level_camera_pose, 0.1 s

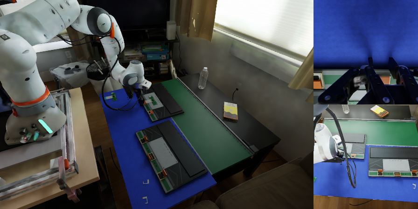R -123 819 953, 1 100 2, -39 -1 92, 34. Camera 856, 0 66 75, 100 0 0
R469705488501600502461499592034

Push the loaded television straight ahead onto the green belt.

R477704492505600502460500592033
